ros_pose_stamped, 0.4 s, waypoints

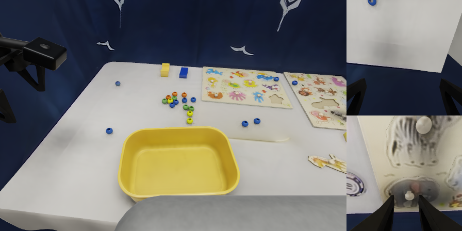R 399 -534 27, -3 -13 -99, 98 -19 -1, 30. L 304 341 179, -4 0 -100, -100 -1 4, 90. Base. Camera 61 61 390, 70 0 -72, 0 -100 0
right_pose: {position: {x: 0.3989, y: -0.5345, z: 0.0269}, orientation: {x: 0.769, y: 0.636, z: -0.055, w: 0.039}}
right_gripper: {position: 0.0301}
left_pose: {position: {x: 0.3043, y: 0.3408, z: 0.1794}, orientation: {x: 0.709, y: -0.705, z: -0.011, w: 0.014}}
left_gripper: {position: 0.0896}
base: {forward: 0.0000, left: 0.0000, turn_left: 0.000}

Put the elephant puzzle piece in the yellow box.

right_pose: {position: {x: 0.3981, y: -0.5356, z: 0.0211}, orientation: {x: 0.769, y: 0.635, z: -0.055, w: 0.039}}
right_gripper: {position: 0.0297}
left_pose: {position: {x: 0.3044, y: 0.3409, z: 0.1796}, orientation: {x: 0.709, y: -0.705, z: -0.011, w: 0.013}}
base: {forward: -0.0001, left: -0.0001, turn_left: 0.000}
